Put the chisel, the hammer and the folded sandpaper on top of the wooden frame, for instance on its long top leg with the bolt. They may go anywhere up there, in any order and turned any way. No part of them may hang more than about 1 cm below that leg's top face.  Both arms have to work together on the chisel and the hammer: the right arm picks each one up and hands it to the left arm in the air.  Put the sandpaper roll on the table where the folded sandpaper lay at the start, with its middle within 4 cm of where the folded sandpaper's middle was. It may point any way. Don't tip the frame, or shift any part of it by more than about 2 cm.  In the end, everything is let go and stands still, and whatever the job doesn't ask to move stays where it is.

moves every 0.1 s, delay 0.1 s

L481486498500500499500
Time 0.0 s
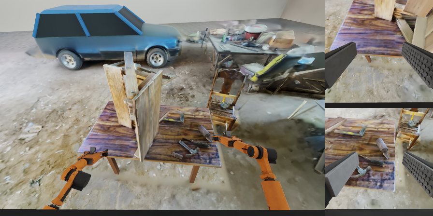C542 R594690393498565576600503501073e602650254 L400705376500566575600502499072e391652235 E500541

L462476495500501498500
R498499500 L453472494500501498500
L454472493499501497500
L454472494499501497500
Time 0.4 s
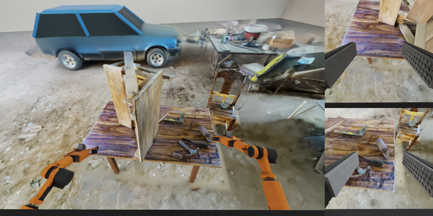C542 R594690393498565576600503501073e602650254 L381691374504565576600497497072e371646234 E500541

L454472494
L454472494499501498500
L455472494499501497500
L454471494499501497500
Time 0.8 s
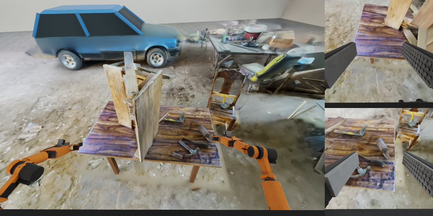C542 R594690393498565576600503501073e602650254 L364680372507565575600494496072e352635233 E500541

L454471494500501497500
L458470494500500497500
L462470494499500497500
L472466495498501497500
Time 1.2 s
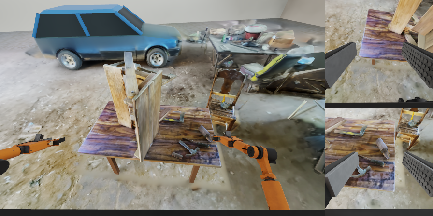C542 R594690393498565576600503501073e602650254 L347666371511565576599489494072e335619231 E500541

L480464496498502496500
L492461497498502495500
L501459497497501495500
L511454498497502495500
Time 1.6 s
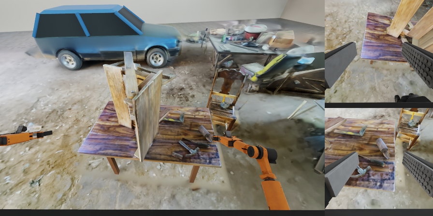C542 R594690393497565576600503501073e602650254 L343649370517566573598483492072e325605232 E500541

L517452499497502494500
L521451499497503494500
L522451499497503494500
L521451499497502494500
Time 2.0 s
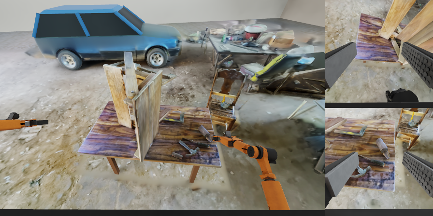C542 R594690393497565576600503501073e602650254 L352625369527566570595472489072e319593239 E500541

L521451499497503494500
L522450500497503494500
L522449500497503494500
L521449499497503494500
